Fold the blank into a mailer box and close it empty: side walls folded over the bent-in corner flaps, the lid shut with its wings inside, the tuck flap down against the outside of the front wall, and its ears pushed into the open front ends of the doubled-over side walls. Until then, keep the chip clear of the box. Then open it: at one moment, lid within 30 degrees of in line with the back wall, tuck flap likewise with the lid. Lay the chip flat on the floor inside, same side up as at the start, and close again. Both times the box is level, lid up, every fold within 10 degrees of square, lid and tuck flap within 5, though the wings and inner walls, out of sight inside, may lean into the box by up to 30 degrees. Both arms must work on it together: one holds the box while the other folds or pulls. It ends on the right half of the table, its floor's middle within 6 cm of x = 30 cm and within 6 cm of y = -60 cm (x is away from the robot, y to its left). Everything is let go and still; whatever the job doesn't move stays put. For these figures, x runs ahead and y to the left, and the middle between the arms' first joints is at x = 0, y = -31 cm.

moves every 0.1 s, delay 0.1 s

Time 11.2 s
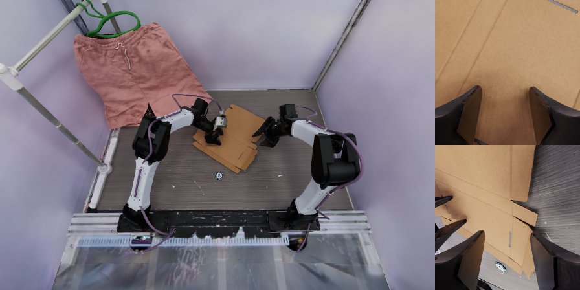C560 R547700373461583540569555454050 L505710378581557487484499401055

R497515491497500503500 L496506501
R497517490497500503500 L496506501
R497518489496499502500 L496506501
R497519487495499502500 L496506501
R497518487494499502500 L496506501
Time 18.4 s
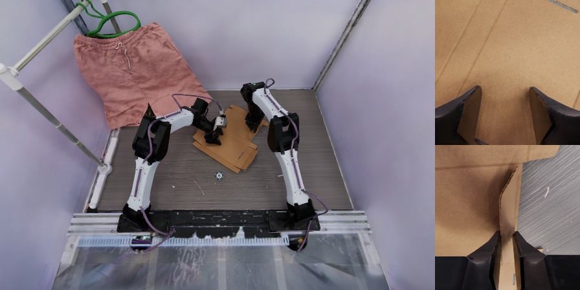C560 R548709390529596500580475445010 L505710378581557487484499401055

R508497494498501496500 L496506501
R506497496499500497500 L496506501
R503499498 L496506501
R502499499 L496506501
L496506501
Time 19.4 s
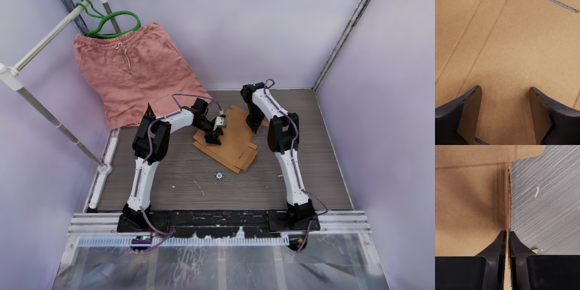C560 R549710389532595498578472444001 L505710378581556487484499401055

R500496498 L496505501
R500496498 L496505500
R500496499 L497505500
R500497499 L497505500
R500497499 L496505501
R500497498 L496505500
R500497499 L496505500
R500497499 L497505501
R500497499 L497505500
R500497499 L497505501
R500497499 L497505500
R500497499 L496505500
R500497499 L496505501
L496505500
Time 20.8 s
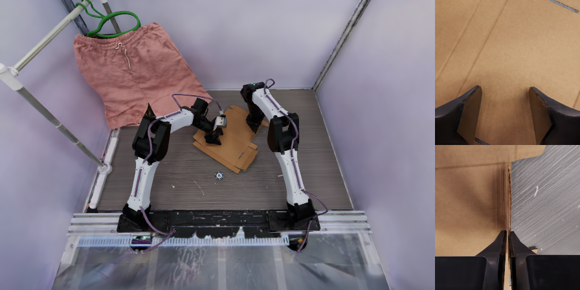C560 R549709389532595498578472444001 L505710378582556487484499401055

L497505500
L497505501
L497505500
R500497499501499499499 L496505500
R500494498 L496505501
R499489497504499497499 L496505500
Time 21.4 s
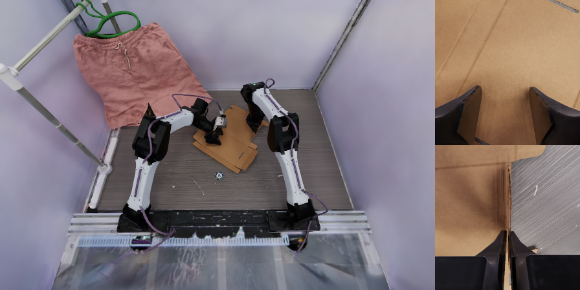C560 R549709389532595498578472444001 L505710378582556487484499401055

R499485496506500495499 L497505500
R498482493509500493499 L496505500
R497482493510500490499 L496505500
R497485492513500488499 L496506500
R497487493515501486499 L496506500
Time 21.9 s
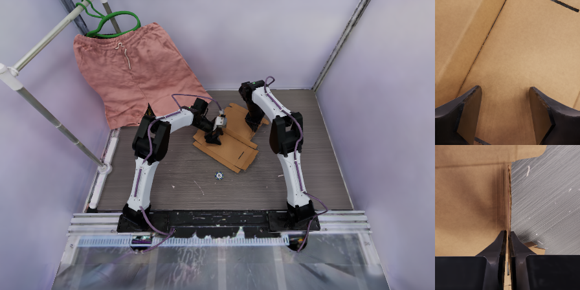C560 R546701385535594505578474443001 L505709378582555486485499401055

R498490492516501486499 L496506500500499503500
R497490492515501486499 L496507500500499503500
R499494494513502488499 L496507500500499503500
R500496495511502490499 L496507501500499504500
R500499495509502491499 L497507501501499504500
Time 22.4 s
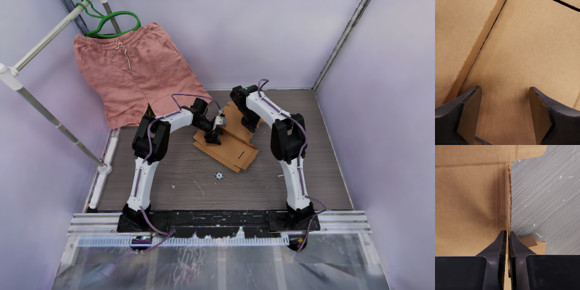C560 R544697381545587519575474439001 L505709378583555486485498401055

R501500497507502493499 L496508501501499504500
R502502499505501494499 L496508501501499504500
R503503500504501496499 L496508501501499504500
R503503500503501497499 L497508501501499504500
R502503500503501497499 L497508501501499504500
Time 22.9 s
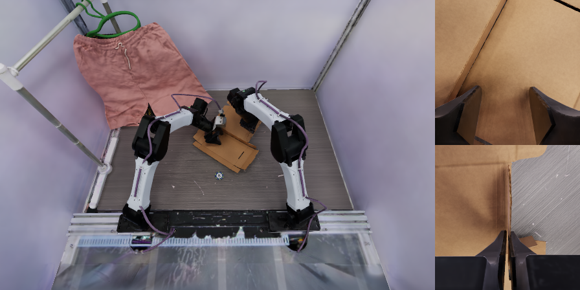C560 R543696381548585522574474438001 L505709378583555486485498401055

R503503500503501496499 L497508501501499504500
R503503500503501497499 L497508501501499504500
R503502501502501497499 L497507501501499504500
R503502501 L497507501501499504500
R502501502 L497507501501499504500
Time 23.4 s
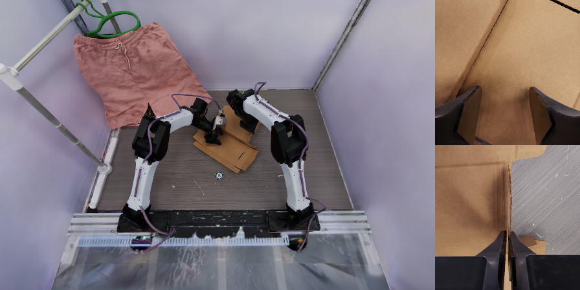C560 R543696380549584523573474437001 L505709378583555486485498401055

R502501502 L497507501501499504500
R502501501 L496507501501499504500
R502501501 L496507501501499504500
R502501501 L497507501501499504500
R502501501 L497507501501499504500
R502501501 L496507501501499504500
R502501501 L496507501501499504500
R501501501 L497507501501499504500
L497507501501499504500
L491501501501499504500
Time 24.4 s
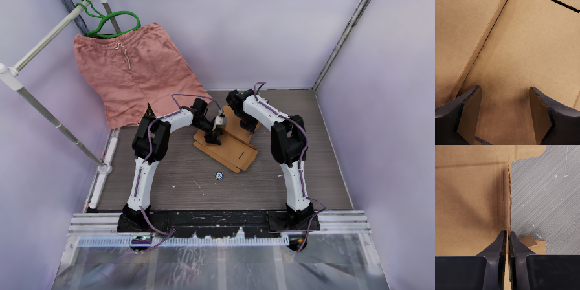C560 R543696380550583524573474437001 L505709378583555486485498401055

L486495500501499504500
R500503500 L482487500501499504500
R500504500 L477480500500499504500
R500504500 L479480500500498504500
R499504501 L485480499500499503500
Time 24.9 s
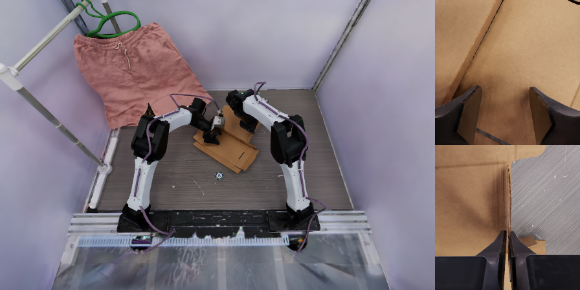C560 R544696380551583524573473437001 L501709379582556486486497401055

R501505505500497501499 L494481498502498503500
R503505510500493502499 L499481497503497502500
R507505517500489502499 L506481496503493503500
R510505522500485502499 L512481495503490502500
R512505526500482503499 L521481495503487502500
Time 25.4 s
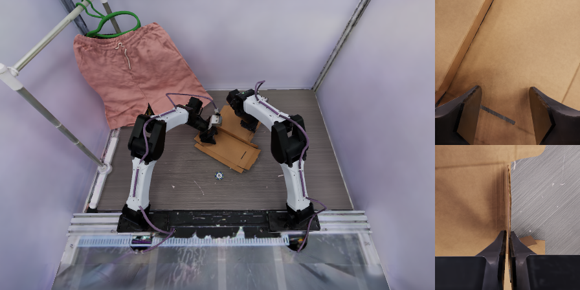C560 R546696383551582527577471443001 L498710379579560491492496400055

R513503529500479503499 L527481495504485501500
R512501530501478504499 L532480495504484500500
R509498531502476505499 L534480495504484500500
R504497531503477507499 L534480497504485499500
R500497531503477508499 L533480497504486499500
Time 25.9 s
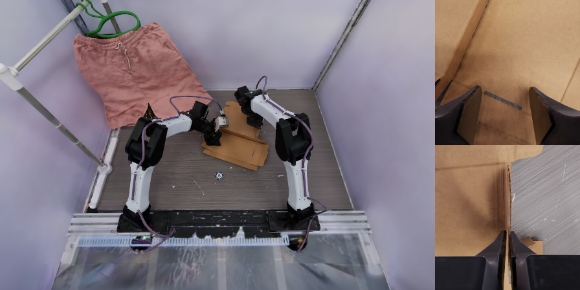C560 R554698390547581534586466461001 L505710377576565506511496401055

R496496528503479508499 L529480497504488498500
R493496524503480509499 L526480496504490498500
R490496518503485509499 L521480496504494497500
R488497513503489509499 L517480495504498496500
R487497509503492509499 L514487495504500496500
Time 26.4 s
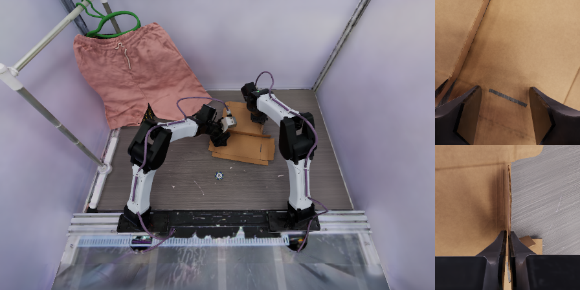C560 R557698396542582540591466475001 L510710377572567516525497403055

R486497507503493509499 L512492495504502496500
R486497506503494509499 L511496495504502496500
R486497506503494509499 L511499494504503496500
R486497505502494509499 L510501494503503497500
R487498505502495508499 L509504492502503497500
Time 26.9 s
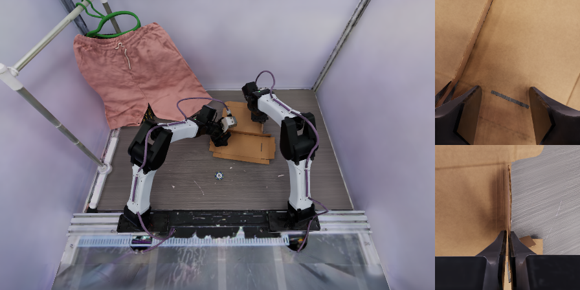C560 R557697397539582542592468477001 L511710378573565519526499403055

R488501504501497507499 L509504492502503498500
R489503503501498505499 L509507491501503498500
R491502502501499504499 L508510491501503499500
R492502502501500503499 L508511491501503499500
R492502502501500503499 L508511490501504499500
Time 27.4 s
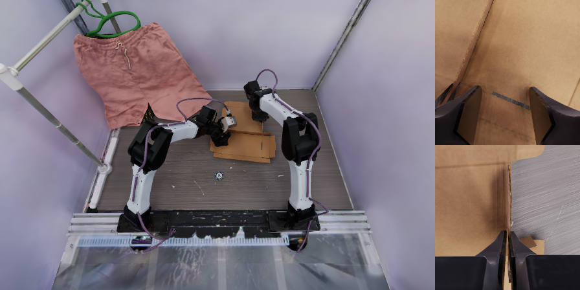C560 R557697398536583543593470480001 L511710378574564520526499404055

R492501501501500503499 L507511490501504500500
R492501501501500503499 L507511490500504500500
R493501501501500503499 L507511490500504500500
R493501501 L507511489500504500500
R493501501 L507511489500504500500
R494501501 L507511489500504500500
R494501501 L507511489500504500500
R494501501 L507511489500504500500
R494501501 L507511489500504500500
R494501501 L507511489500504500500
R494501501 L507511489500504500500
R496504503493501503499 L507511489500504500500
R497508505486501504499 L507511489500504500500
R497512506479501505499 L507511489500504500500
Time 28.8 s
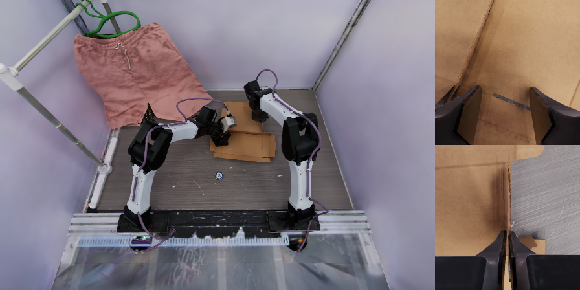C560 R555696399534584541594471482001 L511710378575564520526499404055

R501520503475502504499 L507511488500504500500
R505524497472503504499 L508512487500504501500
R507523490474503504499 L508512487500504501500
R508516486481504503499 L508511487500504501500
R510511480486505500499 L508511486500505501500
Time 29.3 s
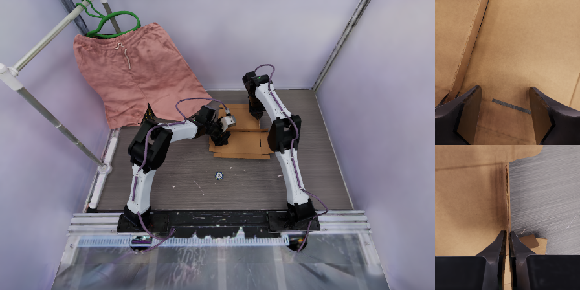C560 R553702405527594522596474491001 L511710379574563521528500404055

R510505479490505499499 L508511485500505501500
R509505484492504498499 L508511485499505501500
R509508485492504498499 L508511485499505501500
R510508486493504497499 L508511485499505501500
R510507488493504497499 L508511485499505501500
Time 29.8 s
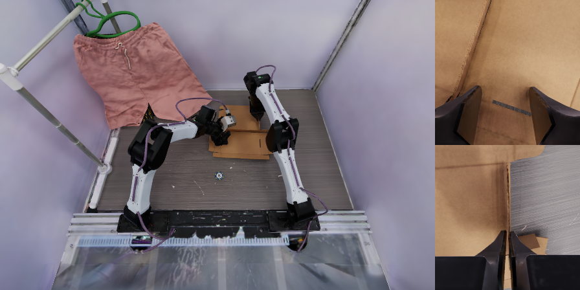C560 R553702403526595518597475491001 L511710379575563521527500404055

R509506490495503497499 L508511485499505501500
R508504493496503498499 L508511485500505501500
R507501496498501498499 L508511485500505501500
R506499500 L508511485499504501500
R505499501 L508511485499505501500
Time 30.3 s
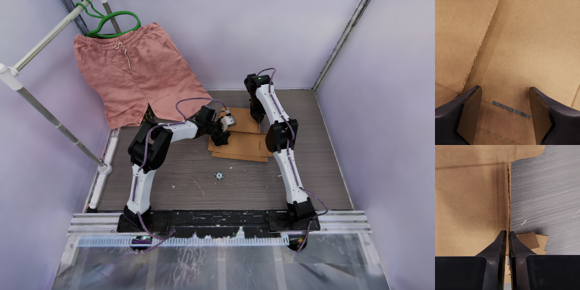C560 R554703400527596512596475489001 L511710379575563521527500404055

R505499501 L508511485499505501500
R504497502 L508511485499505501500
R504493506503499498499 L508511485499504501500
R504491507504499498499 L507511485499504501500
R504491507504499498499 L507511485499504501500
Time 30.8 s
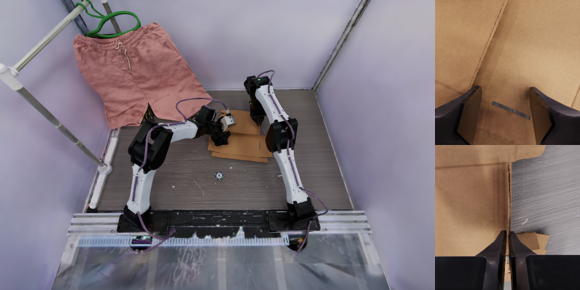C560 R554705398526596509596474490001 L511710379575563521527500404055

R503492507504499498499 L508511485499505501500
R503494506503499498499 L507511484499505501500
R503496505502499498499 L507511484499505501500
R504498503 L507512484499505502500
R503503500 L506512484499505502500
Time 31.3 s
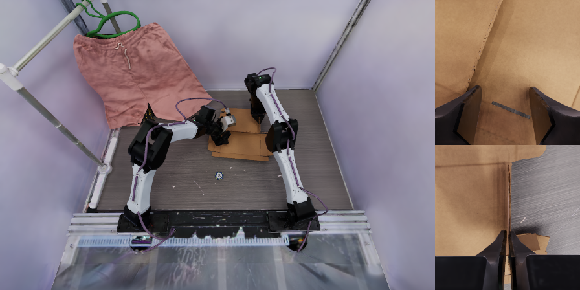C560 R554701400526596514596475490001 L511710380576562521527500404055

R503508498498500498499 L506513483498505502500
R503510497497500498499 L506513483498505502500
R503508498 L506513483498505502500
R501504499 L506512483498505502500
L506511483498505502500
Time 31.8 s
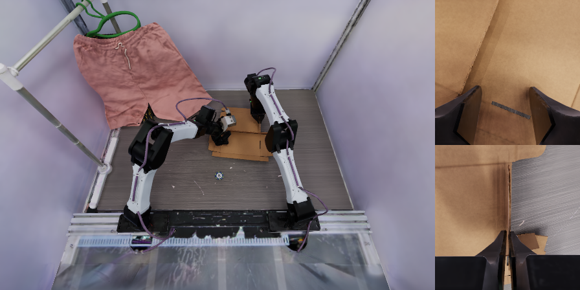C560 R555703400528595513596474490001 L512710380576562521527500404055

L506511483498504502500
L505511483498504503500
R500499499500500500521 L505511483498504503500
R500499499500500500521 L506511483498505502500
R500500499500500500518 L506511483498505502500
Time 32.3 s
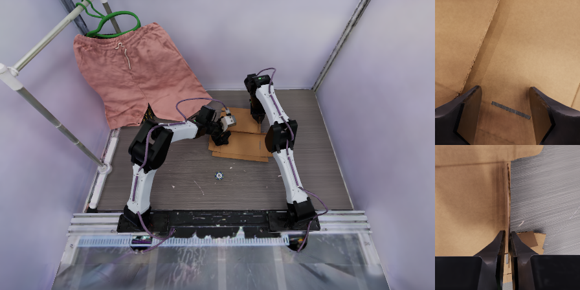C560 R555703400528595513596473490020 L512710380576562521527500404055

L506511483498505502500
L505511483498504502500
R498501500 L505511483498504502500
L505511483498504502500
L505511483498504502500
L506511483498505502500
R498497498501500501500 L506511483498505502500
R498494498502500500500 L506511483498505502500
R497488499505500500500 L505511483498504502500
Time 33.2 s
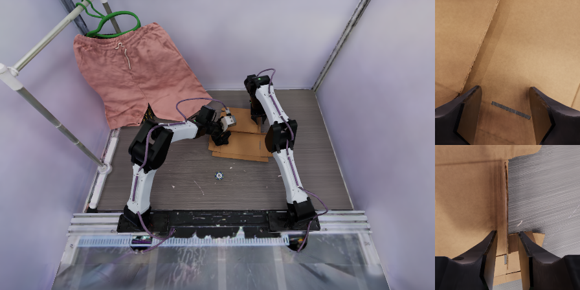C560 R556706398530595508595471491021 L512710380576562521527500404055

R495476505511500500500 L505511483498504502500
R494471511516499501500 L505511483498504502500
R492471514518499502500 L505511483498505502500
R491473512518498503500 L506511483498505502500
R491472514519498503500 L506511483498505502500
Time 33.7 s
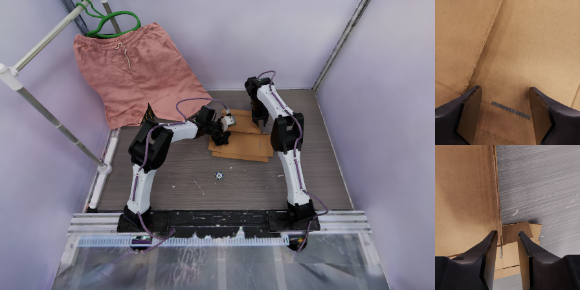C560 R556702395529595513595472490021 L512710380576562521527500404055

R494476512519492505500 L505511483498504502500
R496479511518486506500 L505511483498504502500
R498481510517481508500 L505511483498504502500
R498480514517478510500 L506511483498505502500
R497482515516477511500 L506511483498505502500
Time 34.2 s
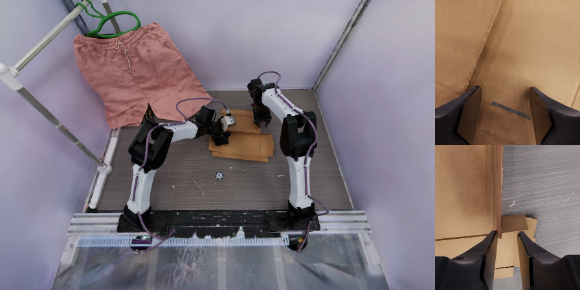C560 R556699391522594527597477501021 L512710380576562521527500404055

R500483514515476511500 L505511483498505502500
R500484513515476511500 L505511483498504502500
R499484512515475511500 L505511483498504502500
R498483511515475511500 L505511483498504502500
R497481512516474511500 L505511483498505502500
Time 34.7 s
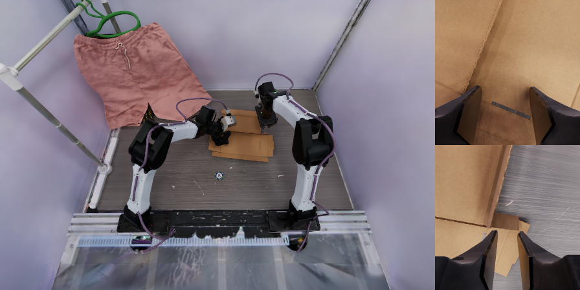C560 R560698389505593537596486524021 L512710380576562521527500404055

R496484511514472511506 L506511483498505502500
R495487510512470511506 L506511483498504502500
R494490509510468511500 L505511483498504502500
R493492506508467510500 L505511483498504502500
R493492503508466510500 L505511483498505502500
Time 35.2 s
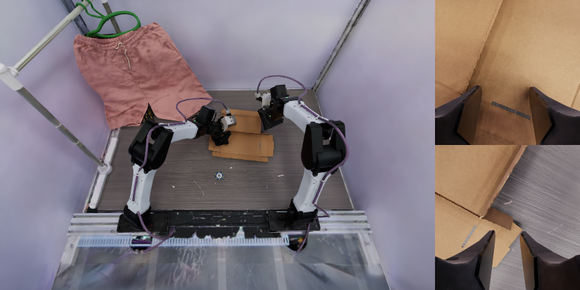C560 R562698388483590540586493551027 L512710380576562521527500404055

R492492502508466510500 L506511483498505502500
R493493499507465510500 L506511483498505502500
R493494496505465510500 L505511483498504502500
R493496493504465510500 L505511483498504502500
R493497493503466511500 L505511483498504502500
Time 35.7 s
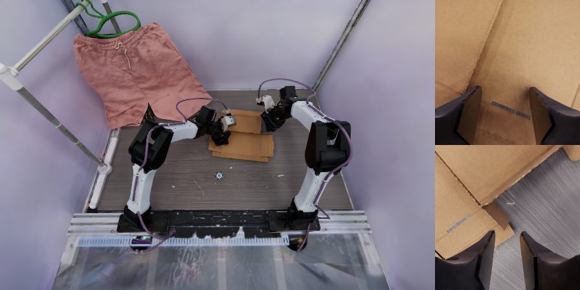C560 R563698387463587533563497578027 L512710380576562521527500404055

R493498496503467511500 L506511483498505502500
R493499497503467511500 L506511483498505502500
R492500498502474510500 L505511483498504502500
R492499496501474510500 L505511483498504502500
R492499495501474510500 L505511483498504502500
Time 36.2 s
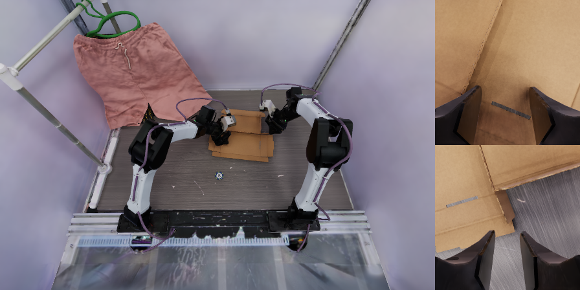C560 R564699384450584519535500594027 L512710380576562521527500404055

R493498497501478510500 L506511483498505502500
R493498497501485509500 L506511483498505502500
R492497497500491508500 L505511483498504502500
R490495500501495508500 L505511483498504502500
R491495503501497508500 L505511483498504502500
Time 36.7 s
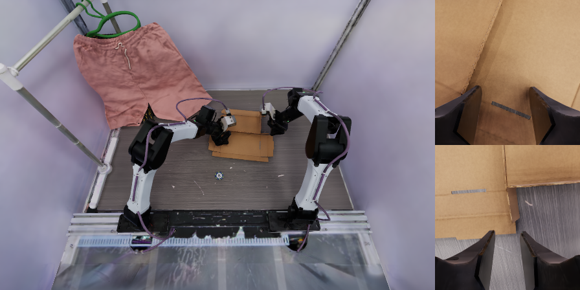C560 R565700383445583510518500598027 L512710380576562521527500404055

R491495504501498507500 L505511483498505502500
R493495504500499506500 L506511483498505502500
R495497503500500505500 L505511483498504502500
R497499501500500503500 L505511483498504502500
L505511483498504502500
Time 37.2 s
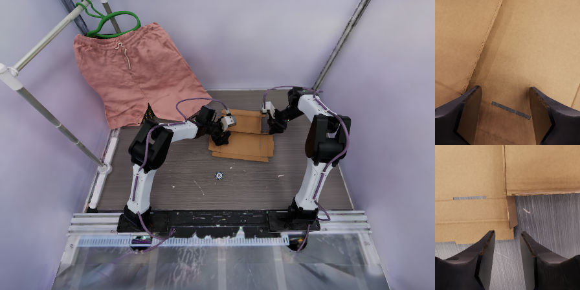C560 R562698384440579510516500599027 L512710380576562521527500404055

L505511483498505502500
L505511483498505502500
L506511483498504502500
L505511483498504502500
R497509501501499499500 L505511483498504502500
R494516503502497499500 L506511483498505502500
R493521503503496499500 L505511483498505502500
R493524502502497499500 L506511483498505502500
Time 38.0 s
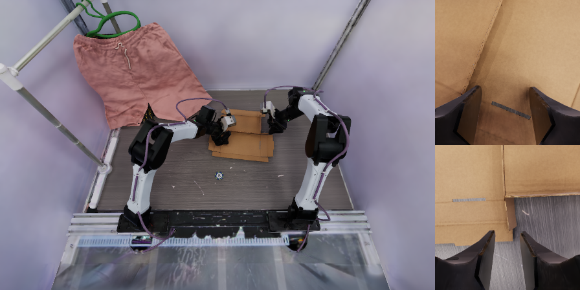C560 R562700385439579511516499599027 L512710380576562521527500404055

R491523500 L506511483498504502500
R491516501 L505511483498504502500
R491514501 L505511483498504502500
R491514501 L506511483498505502500
R491516499 L506511483498505502500
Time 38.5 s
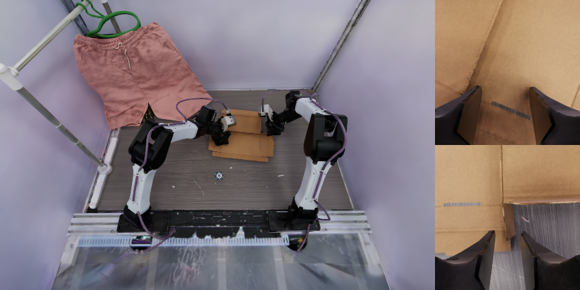C560 R561704386439579511514497599027 L512710380576562521527500404055

R492515498 L506511483498505502500
R493512498 L505511483498504502500
R495509498 L505511483498504502500
R495507499500500499492 L505511483498504502500
R495507499499500499492 L505511483498505502500
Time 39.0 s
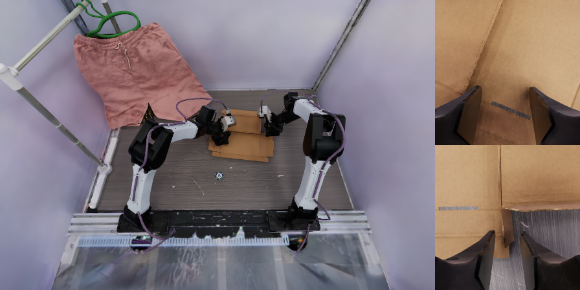C560 R560706386439579511513497599025 L512710380576562521527500404055

R496507500499500499485 L506511483498505502500
R496506500499500499490 L505511483498504502500
R498505501499500499488 L505511483498504502500
R498503501500500499492 L505511483498504502500
R498502501500500499493 L506511483498505502500
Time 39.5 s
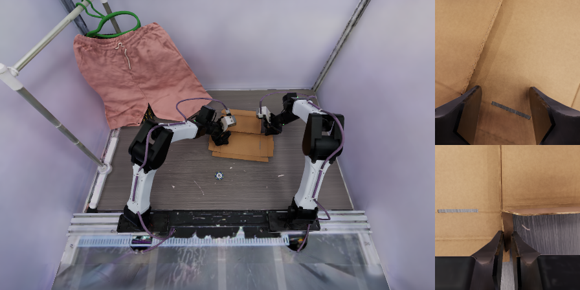C560 R559708386439579510513498599004 L512710380576562521527500404055

R498502502 L505511483498505502500
R498502502 L505511483498505502500
R498502502 L505511483498504502500
R498502501 L505511483498504503500
R498502501 L505511483498504503500
R498502501 L505511482498505502500
R498502501 L505511483498505502500
R498502501 L505511483498505502500
R498502501 L505511483498504502500
R498502501 L505511483498504503500
R498502501 L505511483498504503500
R498502501 L505511483498505502500
R498502501 L505511483498505502500
R498502501 L505511483498505502500
R498502501 L505511483498504502500
R498502501 L505511483498504503500
R498502501 L505511483498504503500
R498502501 L505511483498505502500
R498502501 L505511483498505502500
R498502501 L505511482498505502500
R498502501 L505511483498504502500
R498502501 L505511483498504503500
R498502500 L505511483498504503500
R498502500 L505511482498505502500
R498502500 L505511483498505502500
R498502500 L506511483498505502500
R498502500 L505511483498504502500
R498502500 L505511483498504503500
R498502501 L505511483498504503500
R499501502 L505511483498505502500
R499500503 L505511483498505502500
R499500504 L505511483498505502500
R499500504 L505511483498504502500
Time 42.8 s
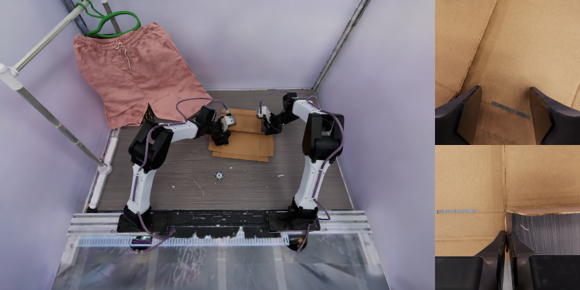C560 R559707386439579510514497599003 L512710380576562521527500404055

R499500504 L505511483498504503500
R499500502500507499498 L505511483498504503500
R499500502501515500498 L505511483498505502500
R498500500500521500498 L505511483498505502500
R498500499501525499498 L505511483498505502500
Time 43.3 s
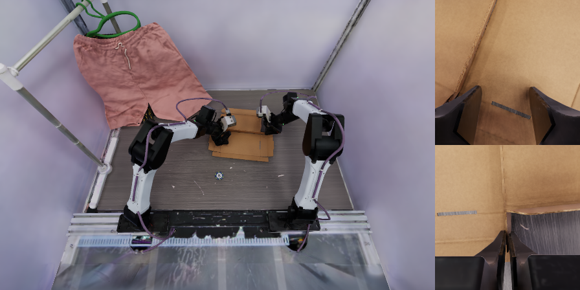C560 R559708386439578516522498597002 L512710380576562521527500404055

R498500500500527499498 L505511483498504502500
R498500499500528498498 L505511483498504503500
R498500499500528498498 L505511483498504503500
R498500499500529498498 L505511483498505502500
R497500499499529498499 L505511482498505502500
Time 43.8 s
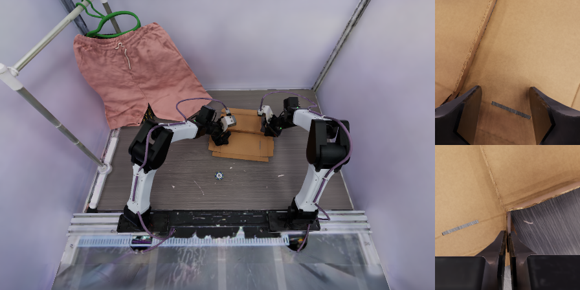C560 R559708385446577533551498586002 L512710380576562521527500404055

R497500499499530498499 L505511483498505502500
R497500499499530498499 L505511483498504502500
R497500499500530499499 L505511483498504502500
R498500500500523499499 L505511483498504503500
R498500500501515499499 L505511483498505502500
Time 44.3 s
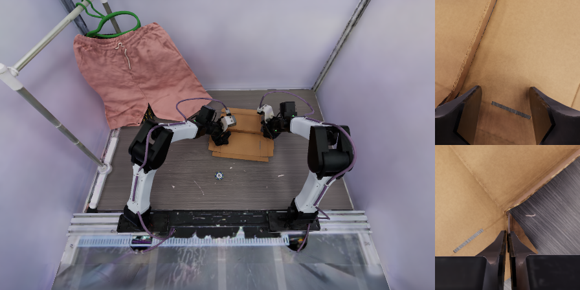C560 R558708384459578547575499566001 L512710380576562521527500404055

R499500501501509499499 L505511483498505502500
R499500501502505498499 L506511482498505502500
R499500501502504498499 L505511483498504502500
R499500501502503498499 L505511483498504503500
R500500501502503498499 L505511483498504502500
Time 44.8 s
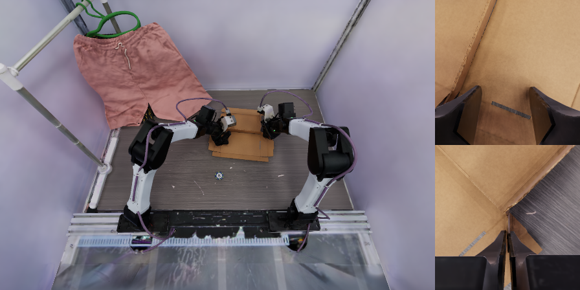C560 R558708384462579548578500562001 L512710380576562521527500404055

R500500501502503498499 L505511482498505502500
R499499501502510498499 L505511483498505502500
R497499501502518498499 L505511483498505502500
R497499501502524498499 L505511483498504502500
R497498501502528498499 L505511483498504503500
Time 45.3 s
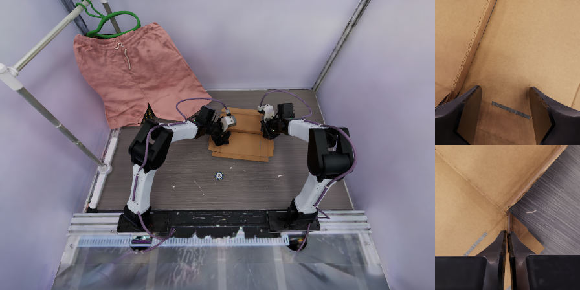C560 R558708384467579552584499554001 L512710380576562521527500404055

R497498501503529499499 L505511483498504503500
R497498501503530500499 L505511483498505502500
R497498502503531500499 L505511483498505502500
R497498502503531500499 L505511482498505502500
R497498502503531500499 L505511483498504503500
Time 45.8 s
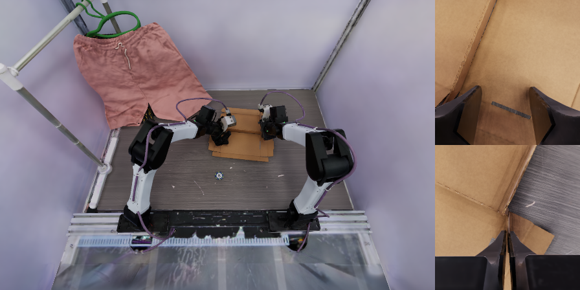C560 R557708383486580558597498525001 L512710380576562521527500404055

R497498502504531500499 L505511483498504503500
R497498503504531500499 L505511483498504502500
R498498503504531500499 L505511483498505502500
R499498503504523499499 L505511482498505502500
R500497504503516499500 L505511483498505502500
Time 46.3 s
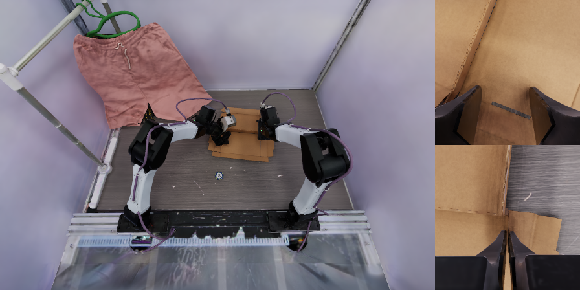C560 R555708382505579561600499493001 L512710380576562521527500404055

R501497504502509499500 L505511483498504502500
R501497504501506498500 L505511483498504503500
R501497504501505498500 L505511483498504503500
R500497504502504498499 L505511483498505502500
R501497504502503498500 L505511483498505502500
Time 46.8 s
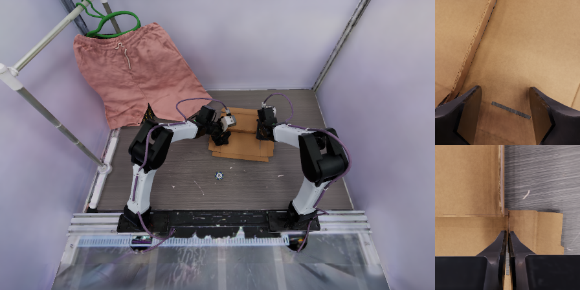C560 R555708382509579561599499486001 L512710380576562521527500404055

R501497503502501498500 L505511483498505502500
R501497503 L505511483498504502500
R501497503 L505511483498504503500
R501497503 L505511483498504503500
R501497503 L505511483498505502500
